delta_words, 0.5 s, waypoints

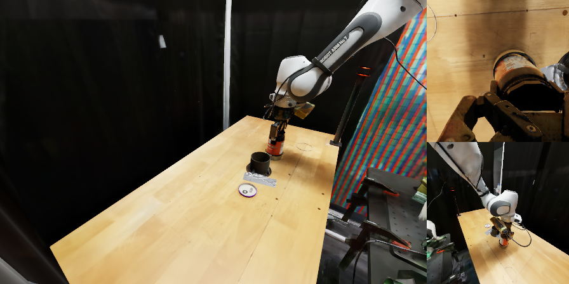R 288 386 692, 0 100 0, -64 0 -77, 72. Camera 470, 0 49 87, 100 0 0

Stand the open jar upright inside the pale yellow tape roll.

R right 2 down 5 near 1 tipaway 0 open 16
